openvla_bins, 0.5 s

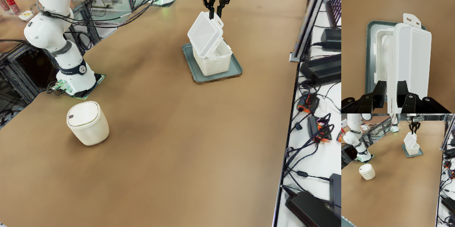R 201 -445 1001, 5 65 76, -96 23 -13, 17. Camera 743, -12 -65 -75

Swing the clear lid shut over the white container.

141 132 137 128 130 127 64
